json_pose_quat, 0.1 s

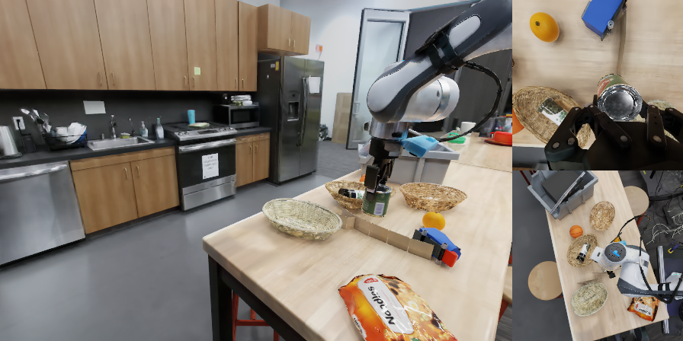R 478 -104 120, 1 1 -100, -31 95 1, 68. Camera 66 493 403, 84 -44 -32, -46 -89 1
{"arm": {"position": [0.478, -0.104, 0.120], "rotation": [0.007, -0.157, 0.988, 0.005], "gripper": 0.068}}

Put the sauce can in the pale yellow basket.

{"arm": {"position": [0.509, -0.037, 0.147], "rotation": [-0.001, -0.229, 0.973, 0.000], "gripper": 0.027}}
